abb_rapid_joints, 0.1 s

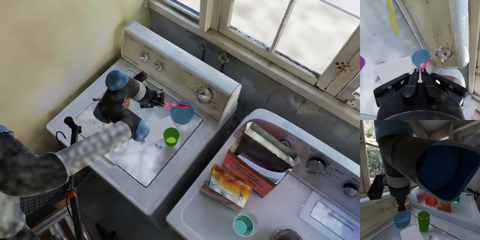R joints -179 -60 91 -149 -107 -60, 743 72 177, 45 -29 -85, 71 -46 53, 6. Camera 319 -397 1227, 35 30 -89, 64 -77 0
MoveAbsJ [-179.1,-60.0,91.4,-149.0,-107.4,-60.4], vmax, fine, tool0;
g_MoveTo 5.6;

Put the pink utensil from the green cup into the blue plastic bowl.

MoveAbsJ [-178.9,-59.6,91.8,-149.9,-107.7,-60.3], vmax, fine, tool0;
g_MoveTo 0.4;
